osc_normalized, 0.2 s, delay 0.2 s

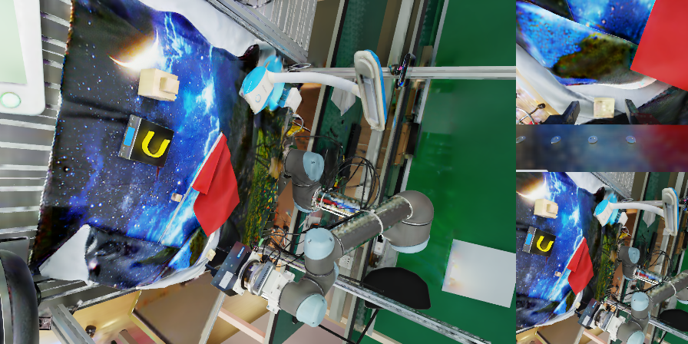R 409 327 58, 0 0 -100, -61 -79 0, 57. Camera 1069 -52 650, -81 10 -58, -59 -17 79

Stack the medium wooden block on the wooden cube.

[0.007, -0.002, 0.001, 0.000, 0.000, 0.000, -0.07]
